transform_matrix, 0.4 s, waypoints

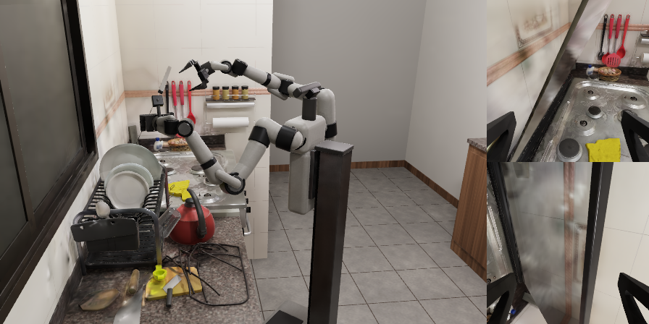R 574 158 537, 68 56 -47, 34 32 88, 89. L 536 397 413, 85 -52 -8, -52 -85 -1, 90. Base. Camera -811 1604 870, 56 -76 -34, -81 -59 0
right matrix: -0.649 0.343 0.679 0.574 0.760 0.323 0.564 0.158 -0.026 0.882 -0.470 0.537; gripper: 0.089
left matrix: 0.061 -0.522 0.851 0.536 -0.052 -0.853 -0.519 0.397 0.997 -0.013 -0.079 0.413; gripper: 0.090
base: 0.000 0.000 0.000

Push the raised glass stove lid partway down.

right matrix: -0.643 0.342 0.685 0.574 0.765 0.322 0.558 0.158 -0.029 0.883 -0.469 0.536
left matrix: 0.061 -0.522 0.851 0.525 -0.052 -0.853 -0.519 0.386 0.997 -0.013 -0.079 0.407; gripper: 0.089
